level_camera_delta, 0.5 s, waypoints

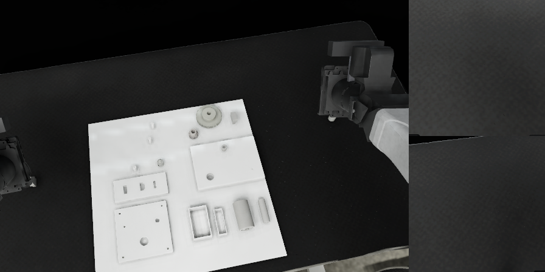R 273 670 420, 0 70 71, 100 -1 1, 32. L -383 701 270, -16 72 67, 98 2 22, 23. Camera 763, 0 89 46, 100 0 0

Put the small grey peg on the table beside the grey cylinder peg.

R375505416494466499501 L549482486498522500501
